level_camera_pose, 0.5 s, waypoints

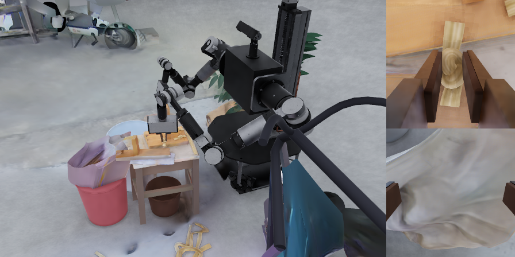R -223 1174 1983, -21 97 -10, -34 3 94, 74. L -146 1014 1387, -2 95 31, 100 0 7, 14. Camera 1529, 0 56 83, 100 0 0
R444793746479597490466503594074 L463754597498595531600500507014

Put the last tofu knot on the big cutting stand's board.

L457753600497595531600500508014
